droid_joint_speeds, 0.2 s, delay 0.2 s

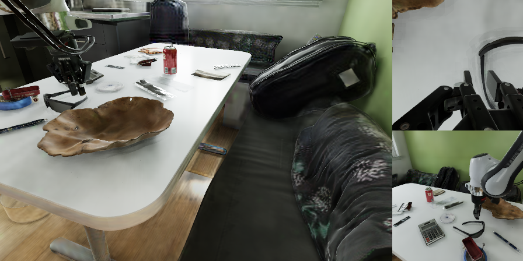R joints 37 30 -16 -122 2 152 -8, 538 188 59, 4 -12 -99, -49 86 -13, 26. Camera 274 -522 328, 66 56 -51, 66 -75 4

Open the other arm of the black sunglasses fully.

[0.00, -0.01, 0.00, -0.02, 0.00, 0.03, 0.01, 0.70]
